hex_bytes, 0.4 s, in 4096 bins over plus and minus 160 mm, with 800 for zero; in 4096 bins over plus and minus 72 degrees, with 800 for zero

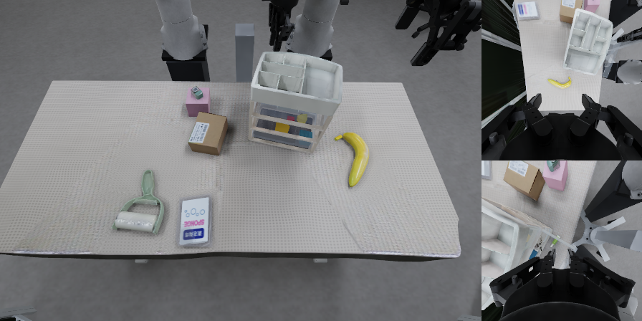R 104 473 640, -7 99 -13, -26 11 96, 27. L 284 264 357, 0 100 0, 2 0 100, 85. Camera 659, 0 89 45, 100 0 0

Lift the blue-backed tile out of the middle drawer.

71D5EE8BD8B880B4B2ADF800800800800800800005
